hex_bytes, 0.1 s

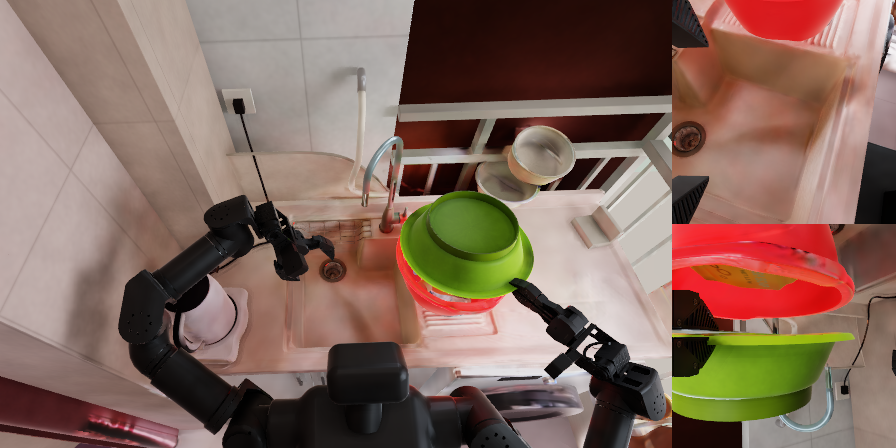R 461 911 420, -58 14 80, -3 -99 15, 5. L -66 938 483, 43 90 4, -84 42 -34, 108. Camera 1366, -1 83 56, 100 2 0

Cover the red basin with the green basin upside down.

80A7D98107F57FA7F7FFF800800800800800800006
